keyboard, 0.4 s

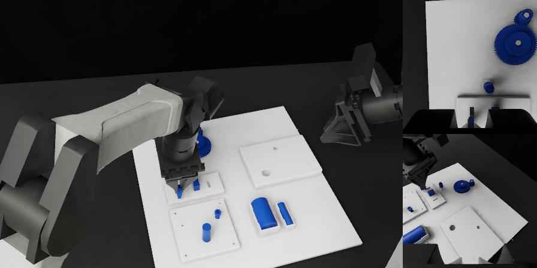R 241 574 520, -75 57 32, 39 0 92, 24. L -47 663 458, -13 95 27, 97 6 24, 7. Camera 706, 0 74 67, 100 0 0

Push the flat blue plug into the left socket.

L> w1 x7
